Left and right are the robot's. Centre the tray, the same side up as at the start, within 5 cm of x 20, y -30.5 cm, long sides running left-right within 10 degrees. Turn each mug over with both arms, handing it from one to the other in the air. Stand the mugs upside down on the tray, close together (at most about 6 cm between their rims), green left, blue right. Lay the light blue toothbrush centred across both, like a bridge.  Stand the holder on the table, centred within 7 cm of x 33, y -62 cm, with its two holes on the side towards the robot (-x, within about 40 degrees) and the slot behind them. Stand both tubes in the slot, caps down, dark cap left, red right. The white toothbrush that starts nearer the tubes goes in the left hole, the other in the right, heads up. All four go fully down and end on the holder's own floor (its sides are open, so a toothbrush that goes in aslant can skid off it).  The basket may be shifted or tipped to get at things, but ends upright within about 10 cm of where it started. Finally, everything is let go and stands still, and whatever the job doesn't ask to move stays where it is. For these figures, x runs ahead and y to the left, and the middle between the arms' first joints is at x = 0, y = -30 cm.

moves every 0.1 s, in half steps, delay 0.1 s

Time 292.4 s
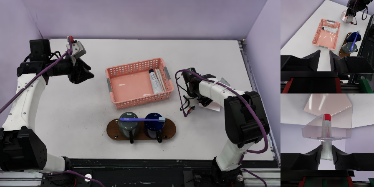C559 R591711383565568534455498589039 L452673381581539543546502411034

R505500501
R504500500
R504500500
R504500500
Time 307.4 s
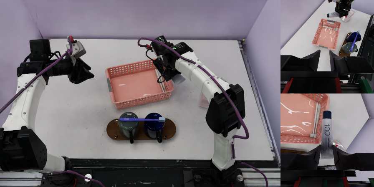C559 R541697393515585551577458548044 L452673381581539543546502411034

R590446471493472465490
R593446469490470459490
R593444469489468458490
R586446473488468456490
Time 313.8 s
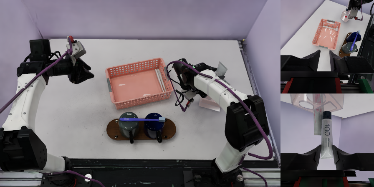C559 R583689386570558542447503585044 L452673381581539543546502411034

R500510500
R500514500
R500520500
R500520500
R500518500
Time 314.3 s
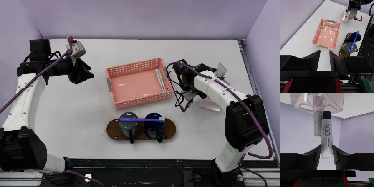C559 R583691386570558542447503585044 L452673381581539543546502411034

R500518500
R500518500
R499518503
R499520503
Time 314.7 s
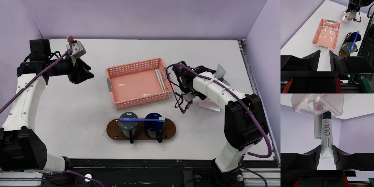C559 R583693386570558542447503585044 L452673381581539543546502411034

R499520503
R500520500
R500518500
R500518500
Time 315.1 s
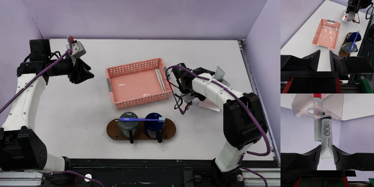C559 R583696386570558542447503585044 L452673381581539543546502411034

R498518501
R498520501
R499520503
R501518502
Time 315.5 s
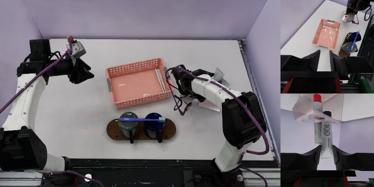C559 R583699386570558542447503585044 L452673381581539543546502411034

R501518502
R500518500
R500518500
R500518500
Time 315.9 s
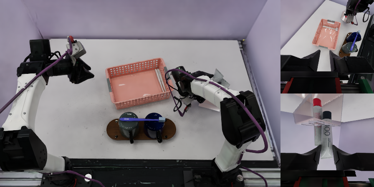C559 R583701386570558542447503585044 L452673381581539543546502411034

R498520501
R498518501
R498518501
R501518502
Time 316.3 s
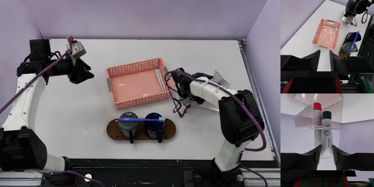C559 R583704386570558542447503585044 L452673381581539543546502411034

R501518502
R500518500
R500520500
R498518501
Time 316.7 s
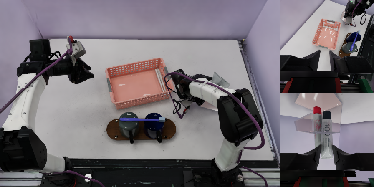C559 R583706386570558542447503585044 L452673381581539543546502411034

R500518500
R498520501
R500518500
R500512500
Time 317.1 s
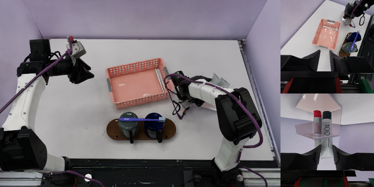C559 R583709387570558542447503585044 L452673381581539543546502411034

R500506500
hold
hold
R500502500502500499515
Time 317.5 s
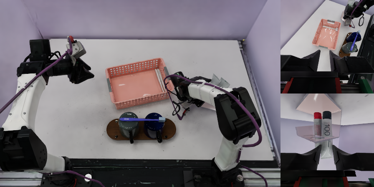C559 R583710387570558542447503585044 L452673381581539543546502411034

R500502500502500499515
R500502500500500500515
R500504500
R499506498
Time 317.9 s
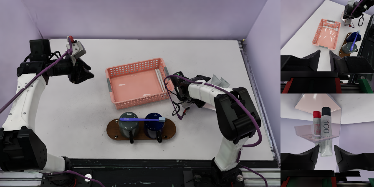C559 R583709387571557543447502585058 L452673381581539543546502411034

R499508498
R499506498
R499506498
R499506498
R499506498
R499506498
R499506498
R499506498
R499504498
hold
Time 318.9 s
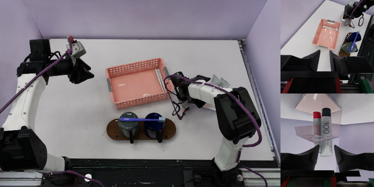C559 R583710387570557542447502585058 L452673381581539543546502411034

hold
hold
hold
R479486487
R458474476
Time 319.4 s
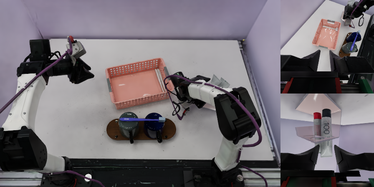C559 R583710386570558542447502585058 L452673381581539543546502411034

R454436473
R459398482
R482362489508504502500
R497340488508504502500
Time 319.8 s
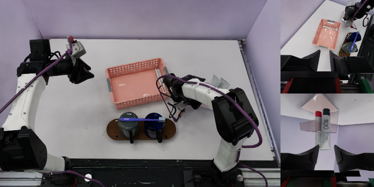C559 R575703384569559542445505583058 L452673381581539543546502411034

R505370485507504500500
R508410486507504500500
R510454485
R506474490
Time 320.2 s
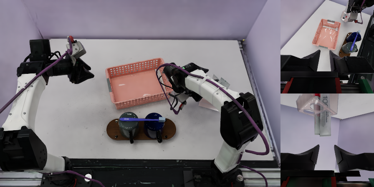C559 R576689383570559541447505584058 L452673381581539543546502411034

R504474495507502500500
R502474499508502502500
R500474500508500502500
R499474503510500501500
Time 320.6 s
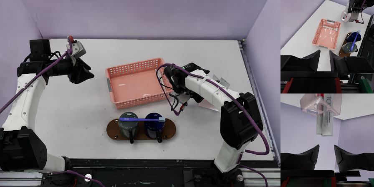C559 R576689382570559540447505585058 L452673381581539543546502411034

R499478503508500502500
R499484503
R499492503
hold
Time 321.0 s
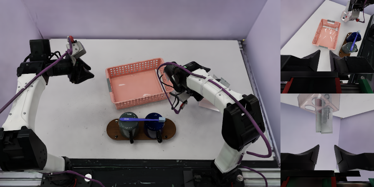C559 R576686383569559542447501585058 L452673381581539543546502411034

hold
R492502502508510507462
R482502506517520518462
R474504511524528525472
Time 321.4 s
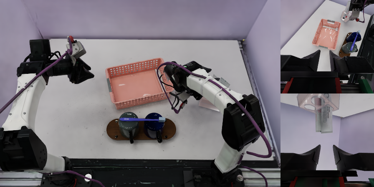C559 R575684383569558543450496586022 L452673381581539543546502411034

R469516511524532530500
R469532506519534533500
R469538502518534536500
R467536503520536539500
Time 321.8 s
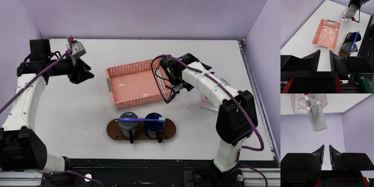C559 R571682386568560543464476590021 L452673381581539543546502411034

R466536501520536539500
R464538502520536539500
R464540502519536540500
R463542503519536540500
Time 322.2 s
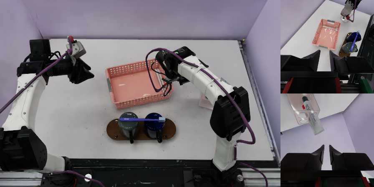C559 R567681387564564542484457589021 L452673381581539543546502411034

R461542504519536540500
R459542505520536542500
R456544505520536542500
R455544506520536542500
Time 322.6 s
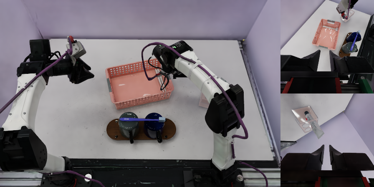C559 R563682388559569542507443582021 L452673381581539543546502411034

R453546507519538540500
R452550509519538540500
R450550510519538540500
R449552509518536543500
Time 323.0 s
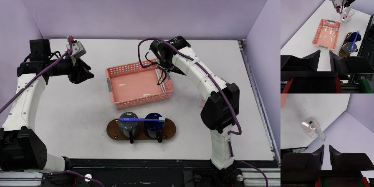C559 R558684390555572543530436570021 L452673381581539543546502411034

R446550511520536542500
R444552512521536544500
R442552515521536544500
R439556519521538544500
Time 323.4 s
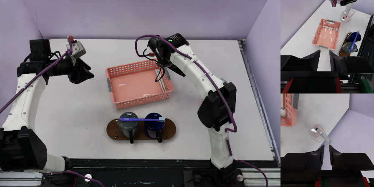C559 R553686390550575544551434555021 L452673381581539543546502411034

R437556523522538545500
R432556526524538546500
R432558526524536546500
R430556527524536546500
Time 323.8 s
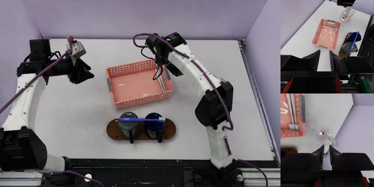C559 R548689392545577545570438536021 L452673381581539543546502411034

R428556531524536546500
R428558531524538546500
R427560533524538546500
R427558533525536548500
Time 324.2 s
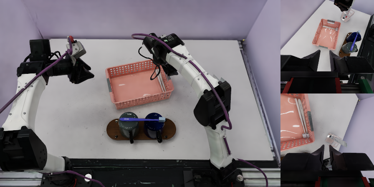C559 R540693395539578549585449512021 L452673381581539543546502411034

R427558533527536547500
R430568531523534544500
R434570529522532543500
R441580530520528539500
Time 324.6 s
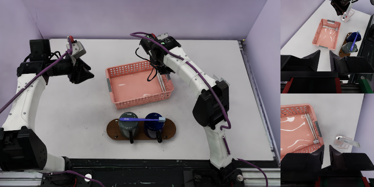C559 R534698397536577553592461494021 L452673381581539543546502411034

R450586529517524534500
R459570526512516528500
R466560525509508523500
R472554523507504519500
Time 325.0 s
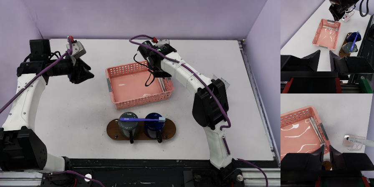C559 R530707400534576555594471482021 L452673381581539543546502411034

R478560518504500514500
R483558515500500512500
R483550515500498512500
R485546513501498509500
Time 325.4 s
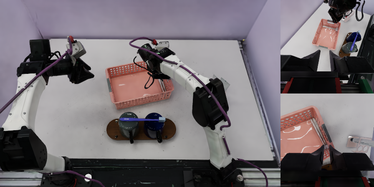C559 R530711401533576556594473481021 L452673381581539543546502411034

R485550511498498508500
R488552507497498506500
R489550509498498508500
R491550508497498506500
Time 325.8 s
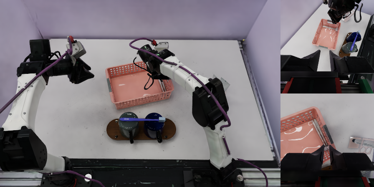C559 R529714401533576557595474480021 L452673381581539543546502411034

R490546506495498507500
R490536506495498507500
R490536506495498507500
R491536505494498506500
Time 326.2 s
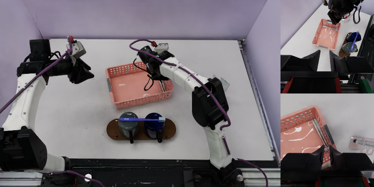C559 R529715401532576557595474480021 L452673381581539543546502411034

R491536505494498506500
R493536504496498505500
R498532501
R502520499
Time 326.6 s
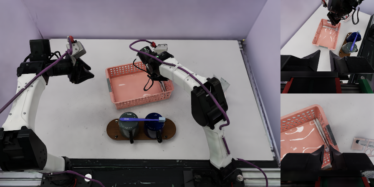C559 R528718402530577556595476482021 L452673381581539543546502411034

R501504502
R500494504
R501494502
R500494500
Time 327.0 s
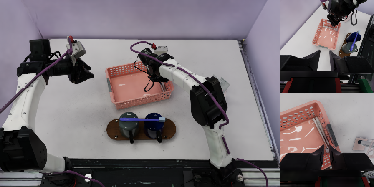C559 R528720402529578555596477482021 L452673381581539543546502411034

R500494500
R500496500
R500494500
R500494500
R500494500
R500496500
R501496502
R500496500
R500496500
R500496500
R500496500
R500496500
R500496500
R501516502503500501500
R501538502505498504500
R501538502505498504500
R502548499506498506500
R498536508509498508500
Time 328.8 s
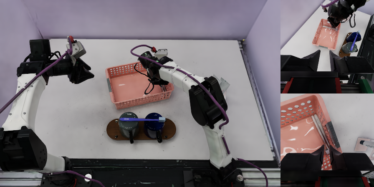C559 R528725401530578555595476482021 L452673381581539543546502411034

R494530510510498510500
R496526509509498508500
R495518512508498509500
R496516509507498508500
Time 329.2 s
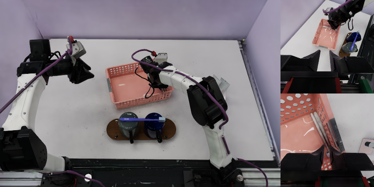C559 R528731402528577558596479482021 L452673381581539543546502411034

R499512505504498507500
R499516503
R500520500
R502526499
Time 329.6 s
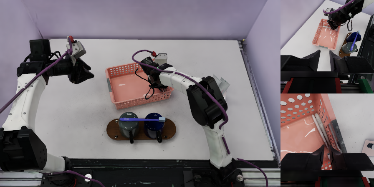C559 R527732402527576559596480482021 L452673381581539543546502411034

R503528498
R502526496
R502522496
R502520496
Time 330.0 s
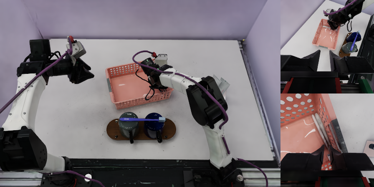C559 R528732403527575560596481481021 L452673381581539543546502411034

R502520496
R501520495
R501518495
R501512497
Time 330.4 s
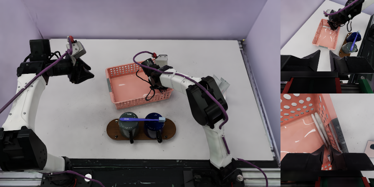C559 R528734402526576560597481482021 L452673381581539543546502411034

R499506498
R499506498
R501506497
R500506496
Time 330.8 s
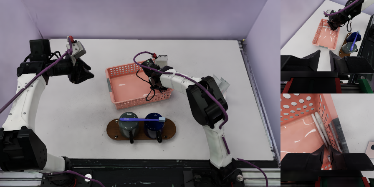C559 R528734403525576560597482482021 L452673381581539543546502411034

R501506495
R501506495
R501506495
R497500495497498502500
R495494496497494502500
R487496494495486507500
R480496493494478513500
R474496494490474519500
R469496495490474522500
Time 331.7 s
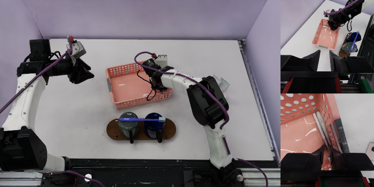C559 R526735402518578560598486489021 L452673381581539543546502411034

R472494495492478518500
R470490496493478516500
R469490495490478515500
R468488493491480512500
